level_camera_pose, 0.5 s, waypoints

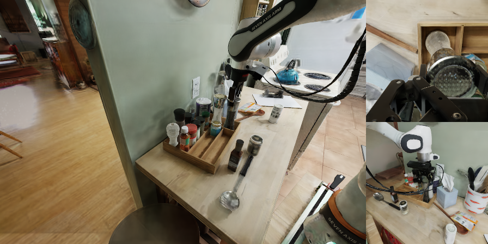R 252 351 685, 0 100 -1, -56 0 -83, 66. Camera 533, 0 57 82, 100 0 0
R563588421500600499444500417066

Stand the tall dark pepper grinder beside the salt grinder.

R563589420500600500445500416025
